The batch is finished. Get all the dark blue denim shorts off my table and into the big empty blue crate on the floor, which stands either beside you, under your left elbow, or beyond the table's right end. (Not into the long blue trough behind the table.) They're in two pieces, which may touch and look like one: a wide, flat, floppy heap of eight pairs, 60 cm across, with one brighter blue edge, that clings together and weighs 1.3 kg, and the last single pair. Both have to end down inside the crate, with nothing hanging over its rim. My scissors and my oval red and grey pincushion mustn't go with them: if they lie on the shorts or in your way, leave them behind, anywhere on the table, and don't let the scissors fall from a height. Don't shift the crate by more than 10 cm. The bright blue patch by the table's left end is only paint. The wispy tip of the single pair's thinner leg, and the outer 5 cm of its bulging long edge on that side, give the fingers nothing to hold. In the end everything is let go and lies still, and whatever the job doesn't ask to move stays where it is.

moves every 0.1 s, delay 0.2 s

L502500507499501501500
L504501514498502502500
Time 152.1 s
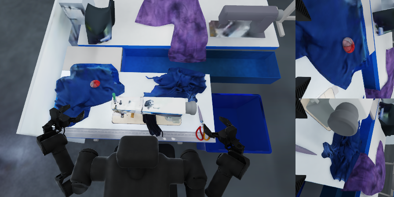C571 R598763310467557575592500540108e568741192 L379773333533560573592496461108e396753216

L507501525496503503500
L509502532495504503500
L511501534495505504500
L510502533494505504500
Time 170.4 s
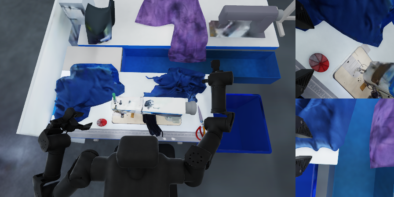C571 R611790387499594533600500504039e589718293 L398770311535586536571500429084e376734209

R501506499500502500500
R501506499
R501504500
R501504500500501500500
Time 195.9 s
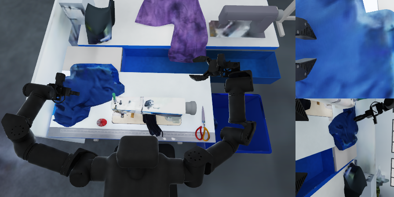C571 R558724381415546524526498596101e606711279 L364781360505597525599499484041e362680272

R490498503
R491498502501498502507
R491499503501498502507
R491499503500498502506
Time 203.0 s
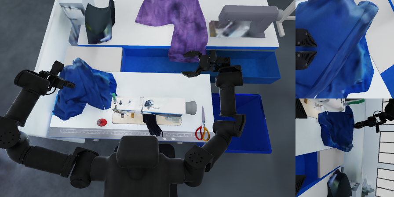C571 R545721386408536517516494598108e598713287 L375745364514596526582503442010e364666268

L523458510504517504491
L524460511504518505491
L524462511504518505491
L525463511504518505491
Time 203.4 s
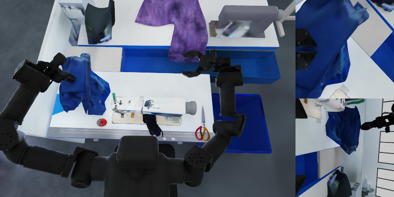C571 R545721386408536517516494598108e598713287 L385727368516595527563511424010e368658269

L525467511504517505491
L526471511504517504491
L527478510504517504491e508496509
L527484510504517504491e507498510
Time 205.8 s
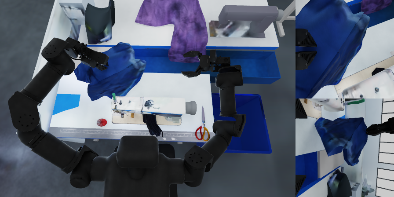C571 R545721386408536517516494598108e598713287 L438709376523595523459531414010e387649287

L500497503
L499497503
L499497503
L499497503
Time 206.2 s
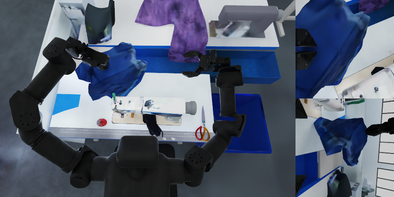C571 R545721386408536517516494598108e598713287 L439709376523595522457531415010e387650288

L499497503
L499498502
L499499502
hold
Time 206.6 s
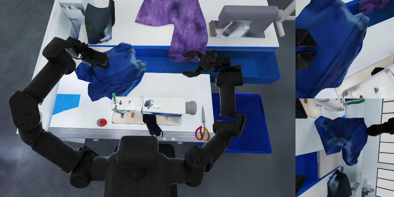C571 R545721386408536517516494598108e598713287 L439709376523595523457531415010e387650288

hold
hold
hold
hold
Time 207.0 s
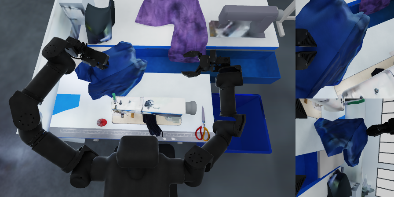C571 R545721386408536517516494598108e598713287 L439709377524594523458532415010e387650287

hold
hold
hold
hold
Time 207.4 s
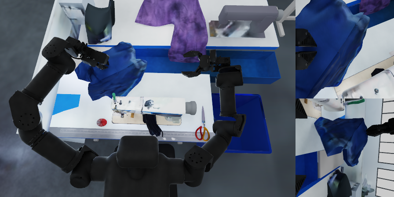C571 R545721386408536517516494598108e598713287 L439709377524594523458532415010e387650288

hold
hold
hold
hold
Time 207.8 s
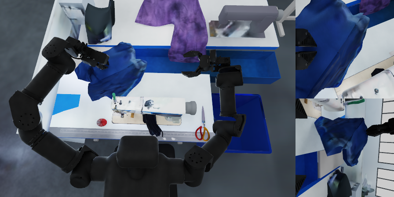C571 R545721386408536517516494598108e598713287 L439709377524594523458532415010e387650288

hold
hold
hold
hold
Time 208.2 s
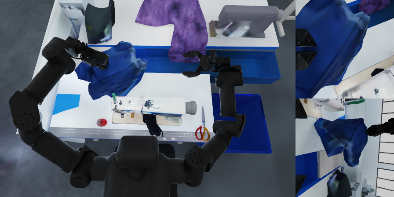C571 R545721386408536517516494598108e598713287 L439709377524594523458532415010e387650288

hold
hold
hold
hold
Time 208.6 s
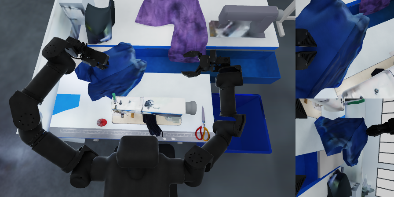C571 R545721386408536517516494598108e598713287 L439709377524594523458532415010e387650288

hold
hold
hold
hold
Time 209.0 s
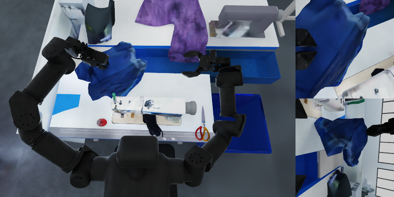C571 R545721386408536517516494598108e598713287 L439709377524594523458532415010e387650288

hold
hold
hold
hold
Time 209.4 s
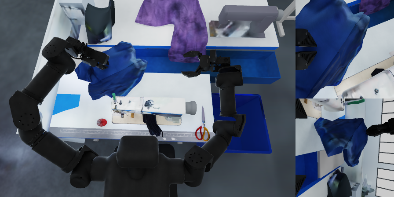C571 R545721386408536517516494598108e598713287 L439709377524594523458532415010e387650288

hold
hold
hold
hold
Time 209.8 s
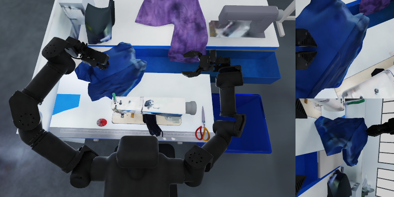C571 R545721386408536517516494598108e599713285 L439709377524594523458532415010e387650288

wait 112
R497497497496506504500 L502499500500501501491
R495494494491511509500 L503499500500503501491
R495495489490512510500 L504499500501504500491
R495496489491513510500 L504499501
R495496489491513510500 L505498501500503500491
R495496489490513510500 L505498501500503500491
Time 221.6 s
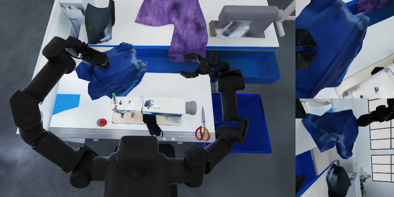C571 R542718384408525531534510593108e603716278 L440709377524594523455532416010e388651288

R494495489490513510500 L506498501500504500491
R494495489490512510500 L507498501500505500491
R495495490490512510500 L508497501500505500491
R494495490491513511500e491526482 L508497501500505500491
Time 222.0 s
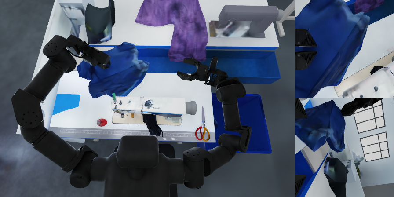C571 R540715381413517546549530582108e606722268 L442708377525594521451532419010e389651290

R494495490490511511500e487527487 L508497501501506500491
R493496491488509512500 L509497501501506500491
R494495494486506511500 L508497501500506501491
R493497495485503511500 L508498501500506500491
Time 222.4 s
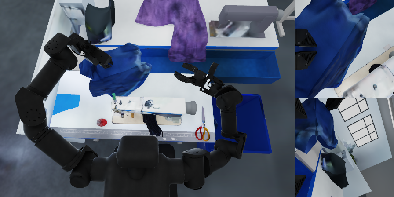C571 R538714378419513557555548569108e603729263 L445707377527594520445532423010e391652292

R496497499485501511500 L509498501500505500491
R495499500485499512500 L508498501500505500491
R495501500484499511500 L509497501500506500491
R494502500484499510500 L508497501500505500491
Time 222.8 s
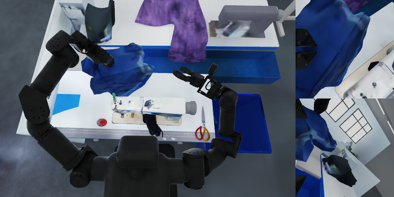C571 R535713376418512556546572551108e600732266 L448706378528594518438532428010e394653295

R497501500491499506500 L506498501500503500491
R497501500492499506500 L506498500500503499491
R497501500489499507500 L506498500500504499491
R497502501489499506500 L507498500500504500491
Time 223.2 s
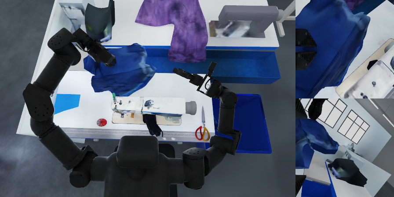C571 R533713376416511553536585539108e599731269 L450705378528594517435532431010e397653297

R497502501491499506500 L507498500500504500491
R497502500491499506500 L506498500500504500491
R497502500490499506500 L506498500499503500491
R498501500492500504500 L505498500
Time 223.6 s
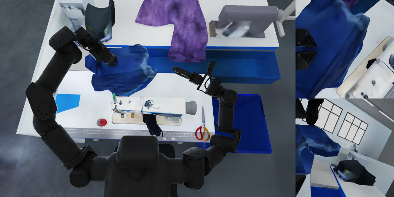C571 R531714376414510550526593526108e599730270 L452705379529595515431532435010e399654298

R498502500493500504500 L505498500500503499491
R497502499492499506500 L505498499500504499491
R497503500490499506500 L506499500500503499491
R498502501492499504500 L506499500
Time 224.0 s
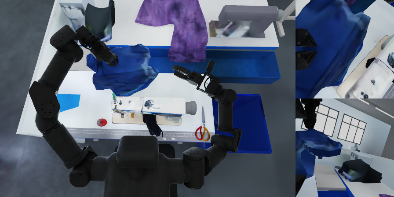C571 R530714375413509548520597517108e600729270 L453704379529595514429531437010e401655300

R498501500493499504500 L505498500500503500491
R498502500491500506500 L506498500500504500491
R497503500490500506500 L507498500500504499491
R497504499492499504500 L505498499
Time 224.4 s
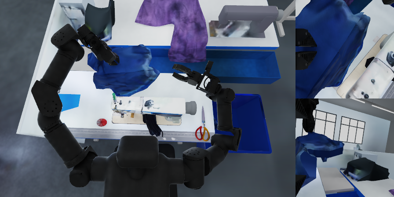C571 R529714375412508546510599503108e600729271 L455704379530595513426532441010e403656301

R499502500496499502500 L503499499
L502499499
hold
hold
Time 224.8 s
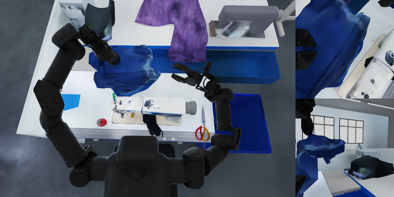C571 R528715375411507545506600496108e600729271 L456704379530594513425532442010e404657302

hold
hold
hold
hold
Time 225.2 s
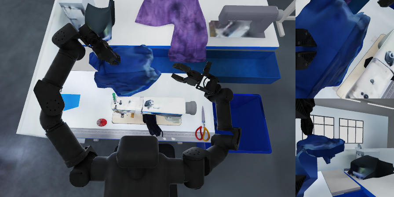C571 R528715375411507545506600496108e600729271 L456704379531594512425532442010e404657302

hold
hold
hold
hold
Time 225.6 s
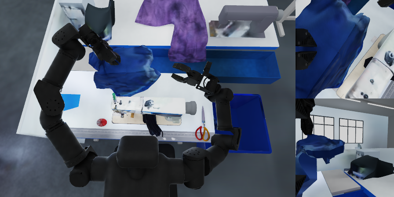C571 R528715375411507545506600496108e600729271 L456703379531594512425532442010e404657302

hold
hold
hold
hold
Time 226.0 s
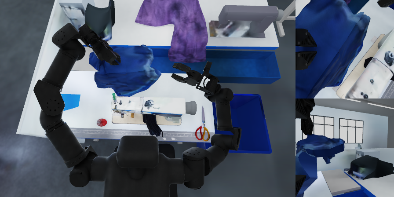C571 R528715375411507545506600496108e600729271 L456703379531594512425532442010e404657302

hold
hold
hold
hold
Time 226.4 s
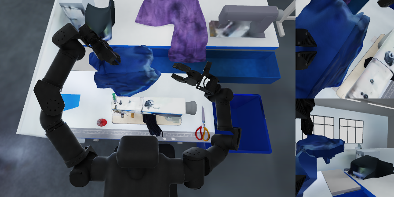C571 R528715375411507545506600496108e600729271 L456703379531594512425532442010e404657302

hold
hold
hold
hold
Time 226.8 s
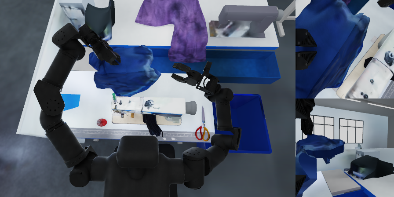C571 R528715375411507545506600496108e600729271 L456703379531594512425532442010e404657302

hold
hold
hold
hold
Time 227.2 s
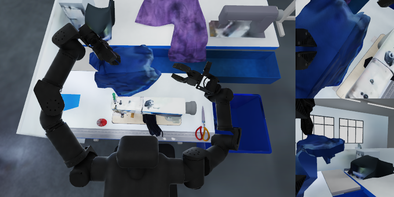C571 R528715375411507545506600496108e600729271 L456703379531594512425532442010e404657302

hold
hold
hold
hold
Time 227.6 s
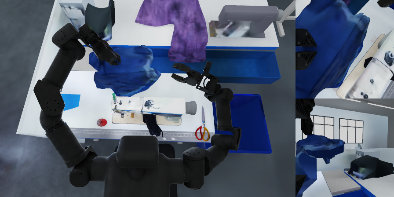C571 R528715375411507545506600496108e600729271 L456703379531594512425532442010e404657302

hold
hold
hold
hold
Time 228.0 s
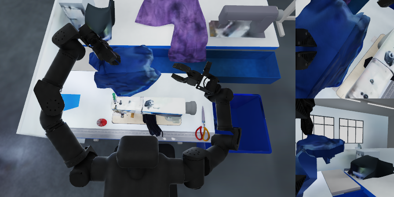C571 R528715375411507545506600496108e600729271 L456703379531594512425532442010e404657302

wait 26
R494501501502498500500 L500499496500502500491
R488502502503495500500 L500498492500505500491
R488501503502495501500 L500498492500505500491
R488500504502495501500 L501498495
R487501504503495500500 L500498495500502500491
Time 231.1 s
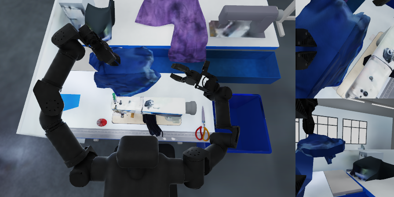C571 R525715376409506540506600499108e597728275 L456703377531594511422532446010e403657302

R485501504503494500500 L500497495500503500491
R485500504503494501500 L500497495500503500491
R485500505503495501500 L500497495500502500491
R485499505502496501500 L500498495500502500491
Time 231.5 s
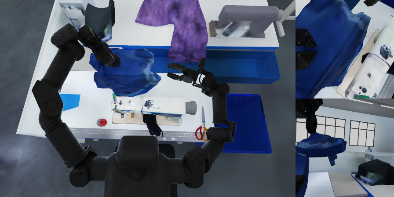C571 R520716377406504533506600504108e593727282 L457703375532594510420532448010e403657302

R485499504502497501500 L501497496500503500491
R485500503 L500497496
R485500503501498500500 L501498497500502500491
R484500503501497500500 L500499496
